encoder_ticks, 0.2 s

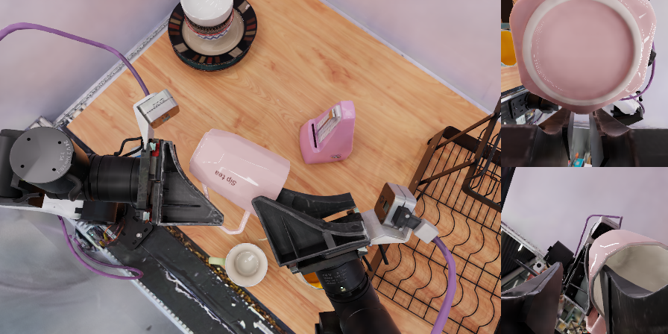R joints 45 75 39 69 -23 80, 194 28 385, 28 83 49, 53 29 -80, 35. L joints -53 36 50 -23 -1 -79, 140 71 342, 62 -77 -17, -5 -25 97, 14. Camera 132 2 763, 19 17 -97, 65 -76 0
2565,2900,2492,2829,1792,2960,35,1448,2462,2616,1789,2032,1152,14

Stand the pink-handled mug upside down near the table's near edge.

2485,2865,2438,2856,1728,3006,36,1453,2463,2628,1786,2042,1156,0
